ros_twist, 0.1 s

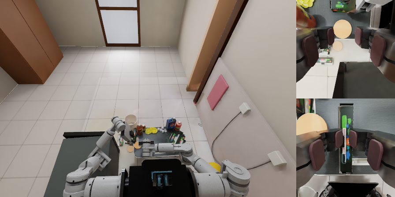R 487 45 52, 29 0 -96, 0 -100 0, 24. L 491 180 197, 1 -28 -96, -100 -3 -1, 57. Camera -86 66 1549, 65 -3 -76, -3 -100 2

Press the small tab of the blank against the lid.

right_twist: {linear: {x: -0.003, y: 0.017, z: -0.001}, angular: {x: 0.02, y: -0.01, z: 0.03}}
right_gripper: {position: 0.024}
left_twist: {linear: {x: 0.000, y: 0.000, z: 0.000}, angular: {x: 0.00, y: 0.00, z: 0.00}}
left_gripper: {position: 0.057}
